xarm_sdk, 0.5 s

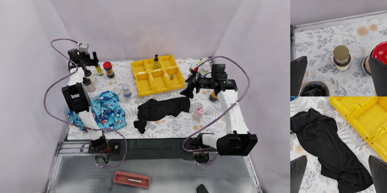R 275 -189 276, 40 81 -43, 89 -46 -2, 90. L 594 430 198, 92 -14 -38, -16 -99 -2, 90. Camera -188 19 949, 51 2 -86, -1 -100 -3
right.set_servo_cartesian([274.8, -189.2, 276.2, -177.1, -64.4, 60.1])
right.set_gripper_position(843)
left.set_servo_cartesian([593.8, 430.1, 198.0, -177.6, -67.9, -11.2])
left.set_gripper_position(847)

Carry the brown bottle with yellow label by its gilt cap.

right.set_gripper_position(849)
left.set_servo_cartesian([587.2, 426.8, 179.5, -181.5, -65.0, -7.7])
left.set_gripper_position(850)
